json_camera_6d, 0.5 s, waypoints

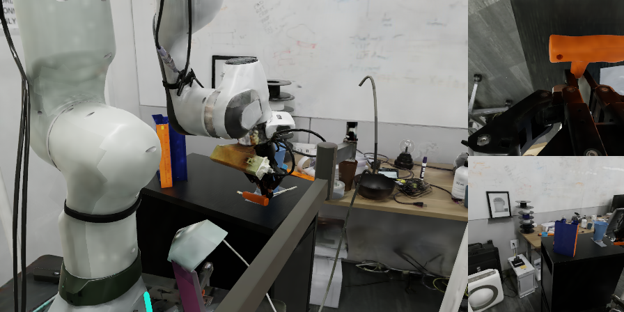R 82 93 927, 20 83 52, -75 -22 62, 11. Camera 455, 0 -94 -34
{"arm": {"position": [0.082, 0.093, 0.927], "rotation": [-0.630, 0.517, -0.579, -0.751, -0.215, 0.625], "gripper": 0.011}}

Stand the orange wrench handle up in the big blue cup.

{"arm": {"position": [0.088, -0.092, 0.908], "rotation": [-0.865, -0.073, -0.496, -0.449, -0.329, 0.831], "gripper": 0.000}}
